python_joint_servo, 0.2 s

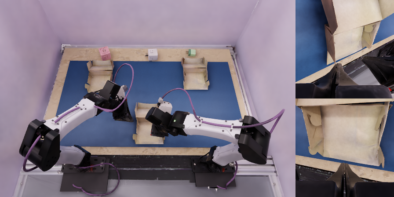R joints 64 80 50 -34 12 67, 137 -23 81, 36 29 -89, -3 -95 -32, 0. L joints -30 77 48 -33 24 -40, 197 84 104, 15 -56 -82, 1 -83 56, 0. Camera -163 6 959, 48 0 -88, 0 -100 0
right.servo_j([1.121, 1.404, 0.867, -0.585, 0.206, 1.170])
right.gripper.move(0.000)
left.servo_j([-0.532, 1.339, 0.830, -0.582, 0.417, -0.697])
left.gripper.move(0.000)

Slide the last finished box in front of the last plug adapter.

right.servo_j([1.139, 1.379, 0.976, -0.830, 0.365, 1.123])
left.servo_j([-0.418, 1.279, 0.979, -0.930, 0.317, -0.461])
